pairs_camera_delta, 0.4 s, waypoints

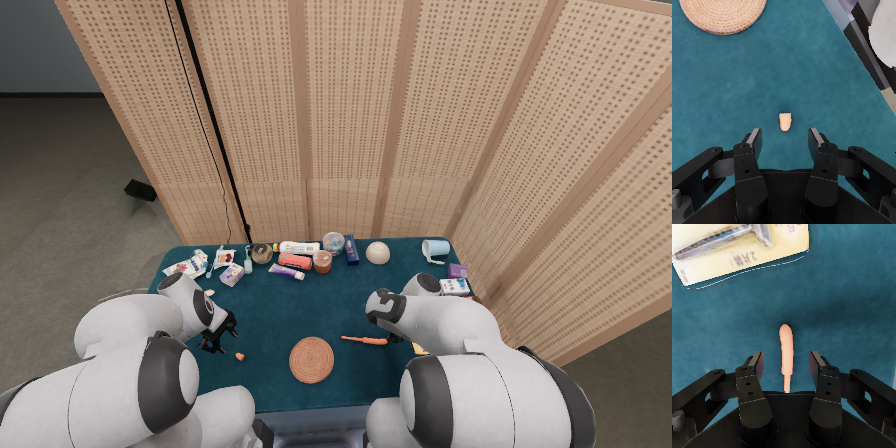R 194 377 986, -18 67 72, -11 71 -69, 47. L -368 400 942, 24 76 60, -45 64 -63, 47. Camera 1084, 2 -69 -72

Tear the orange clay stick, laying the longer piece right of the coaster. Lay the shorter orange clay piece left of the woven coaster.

done
